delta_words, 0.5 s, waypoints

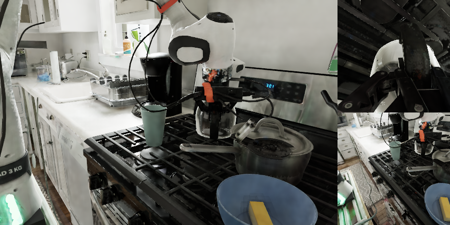R 160 254 802, 9 91 41, -98 0 21, 30. Camera 379, 0 28 96, 100 0 0

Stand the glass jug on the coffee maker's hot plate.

R left 12 up 20 away 16 close 30
